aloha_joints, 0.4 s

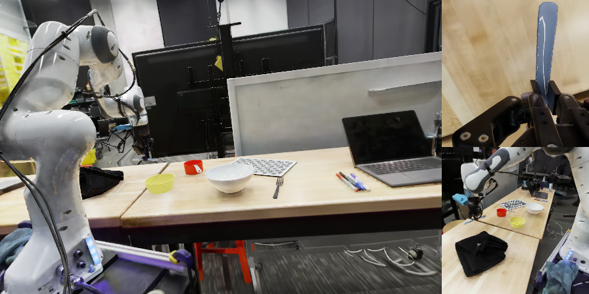R joints 15 32 6 -100 -5 131 118, 626 226 72, 0 0 -100, 100 -9 0, 15. Camera -378 -590 367, 90 37 -23, 35 -93 -12
[0.257, 0.556, 0.103, -1.741, -0.096, 2.289, 2.061, 0.16]

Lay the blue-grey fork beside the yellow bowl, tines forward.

[0.224, 0.458, 0.133, -1.851, -0.110, 2.302, 1.893, 0.00]
